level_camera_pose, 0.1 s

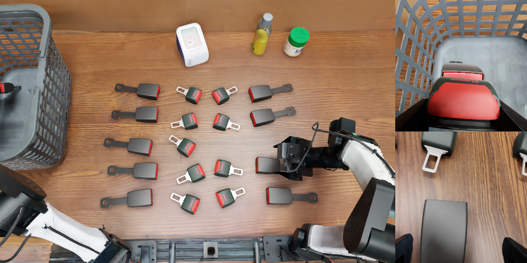R 249 821 220, -68 71 16, 6 -16 98, 72. L -566 691 372, -10 68 73, 100 6 7, 51. Camera 888, 1 94 35, 100 -1 0
R562705305432571516506484598072 L359673343490568573600506507051

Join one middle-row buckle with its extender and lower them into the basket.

R562705305432571516506484598073 L359687335492582557600506506030
